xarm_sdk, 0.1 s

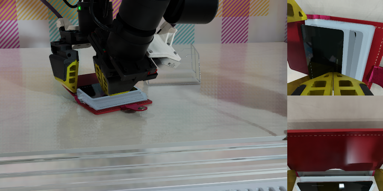R 266 49 25, -4 -2 -100, 45 -89 0, 93. L 212 35 29, 51 26 -82, -72 -39 -57, 0. Camera -373 65 197, 94 -14 -30, -14 -99 0
right.set_servo_cartesian([266.3, 48.6, 25.0, -180.0, 2.3, 26.9])
right.set_gripper_position(847)
left.set_servo_cartesian([212.0, 34.6, 29.2, -145.0, -0.6, -62.2])
left.set_gripper_position(0)

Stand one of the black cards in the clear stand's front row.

right.set_servo_cartesian([265.0, 46.7, 29.3, -180.1, 2.3, 26.8])
right.set_gripper_position(849)
left.set_servo_cartesian([205.7, 35.7, 20.5, -147.3, 0.3, -61.7])
